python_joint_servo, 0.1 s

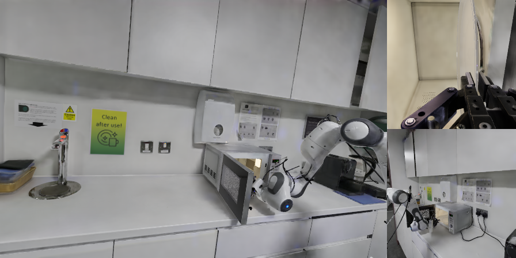R joints -4 23 17 -130 -154 117 73, 698 62 71, 98 -21 -7, -7 1 -100, 12. Camera -113 967 491, 86 -51 -10, -50 -86 11
arm.servo_j([-0.078, 0.395, 0.293, -2.265, -2.684, 2.049, 1.271])
arm.gripper.move(0.012)

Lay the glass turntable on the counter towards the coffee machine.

arm.servo_j([-0.072, 0.371, 0.294, -2.264, -2.681, 2.006, 1.266])
arm.gripper.move(0.000)
